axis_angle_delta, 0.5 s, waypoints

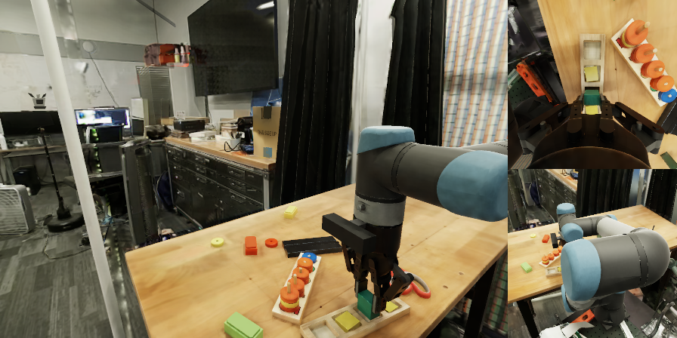R 267 53 50, 0 0 -100, 95 -31 0, 30. Camera 105 467 393, 73 -64 -24, -66 -75 -3

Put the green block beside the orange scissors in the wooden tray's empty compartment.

position: 0.0 0.0 -0.6; gripper: 0.0
